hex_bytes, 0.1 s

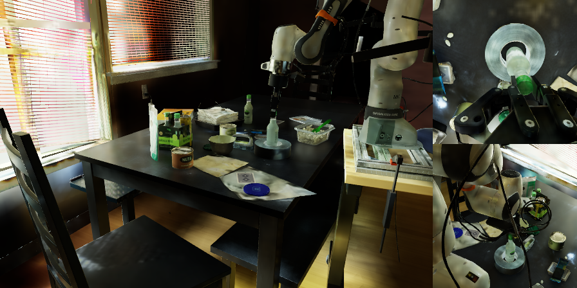R 238 301 1283, -8 100 2, -24 0 -97, 26. Camera 478, 0 32 95, 100 0 0

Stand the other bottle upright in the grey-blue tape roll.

804801823800800800FFE
